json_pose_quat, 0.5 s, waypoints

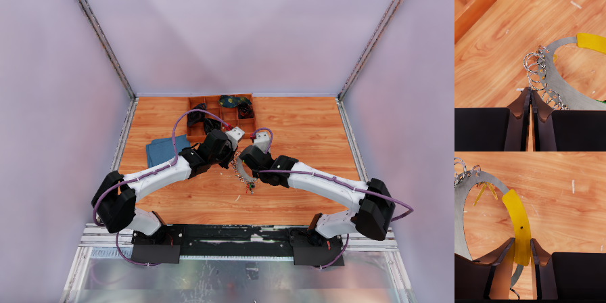R 239 -87 143, 70 6 -71, 16 -98 7, 18. L 280 17 146, 56 -56 -61, -69 -72 2, 3. Camera -167 19 944, 51 2 -86, 1 -100 -1
{"right": {"position": [0.239, -0.087, 0.143], "rotation": [0.003, 0.920, 0.087, 0.382], "gripper": 0.018}, "left": {"position": [0.280, 0.017, 0.146], "rotation": [0.174, 0.835, -0.330, 0.405], "gripper": 0.003}}

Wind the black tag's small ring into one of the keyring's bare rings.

{"right": {"rotation": [0.001, 0.921, 0.090, 0.378], "gripper": 0.000}, "left": {"position": [0.279, 0.017, 0.149], "rotation": [0.177, 0.831, -0.329, 0.412], "gripper": 0.000}}
